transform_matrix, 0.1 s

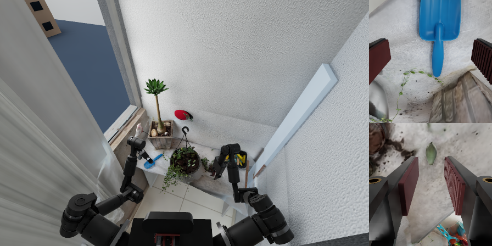R 413 -290 49, -6 6 -100, -93 -37 3, 28. L 527 252 110, 19 -13 -97, 71 70 5, 84. Camera -128 -46 1254, 68 0 -73, 1 -100 1
right matrix: 0.371 -0.927 -0.057 0.413 -0.926 -0.374 0.056 -0.290 -0.073 0.032 -0.997 0.049; gripper: 0.028
left matrix: -0.673 0.714 0.193 0.527 0.703 0.699 -0.132 0.252 -0.229 0.047 -0.972 0.110; gripper: 0.084

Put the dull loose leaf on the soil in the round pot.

right matrix: 0.368 -0.928 -0.054 0.415 -0.928 -0.371 0.045 -0.295 -0.061 0.034 -0.998 0.032; gripper: 0.030
left gripper: 0.086
